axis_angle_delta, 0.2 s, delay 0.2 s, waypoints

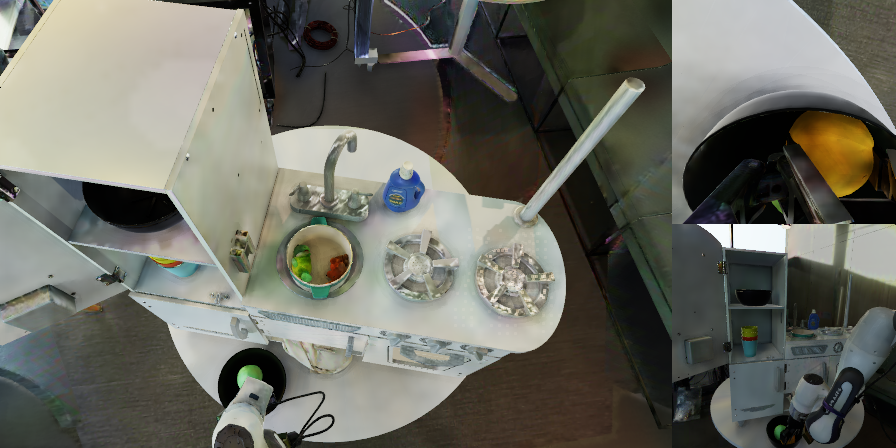R 562 204 50, 29 12 -95, -37 93 1, 49. Camera 479 -10 1210, 45 0 -89, 0 -100 0

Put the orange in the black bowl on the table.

position: 1.0 -0.3 -0.1; rotation: -0.15 -0.17 -0.98 2.2; gripper: 6.8
